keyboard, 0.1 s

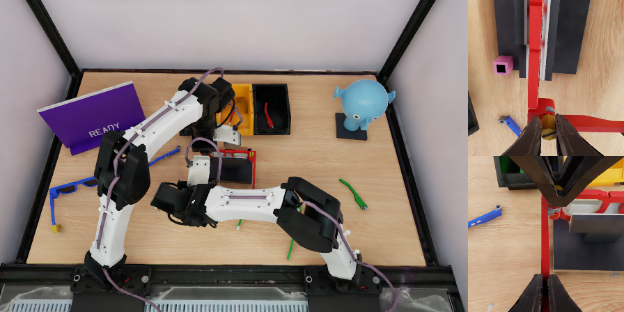R -83 858 424, 2 59 81, 100 0 -2, 5. L -69 841 502, 0 100 -1, 2 -1 -100, 12. Camera 964, 1 87 50, 100 -1 0

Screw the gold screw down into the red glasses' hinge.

R> x5 L> r1 q2 z13
